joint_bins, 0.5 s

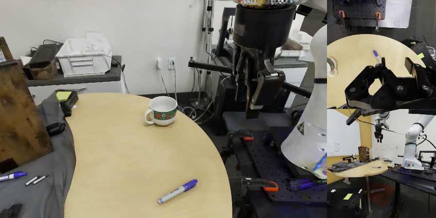R joints 9 -34 16 -146 10 108 15, 308 159 361, -8 -2 -100, -3 100 -2, 50. Camera 452 472 568, 2 -82 -57, -100 -2 0

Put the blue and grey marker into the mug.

127 142 124 108 122 171 105 146
